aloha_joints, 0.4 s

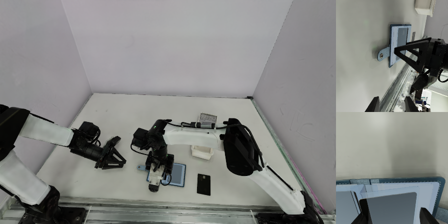R joints 68 145 126 -72 1 -102, 186 47 21, 0 -2 -100, 18 98 -2, 57. L joints -12 89 29 -15 61 -18, 192 207 65, -8 -88 -47, -4 -47 88, 30. Camera -183 19 664, 76 0 -65, 2 -100 2
[-0.212, 1.557, 0.512, -0.269, 1.066, -0.306, 0.31, 1.182, 2.529, 2.196, -1.258, 0.010, -1.777, 0.60]

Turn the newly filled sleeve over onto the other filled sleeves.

[-0.212, 1.557, 0.512, -0.269, 1.066, -0.306, 0.31, 1.183, 2.538, 2.204, -1.273, 0.007, -1.776, 0.54]
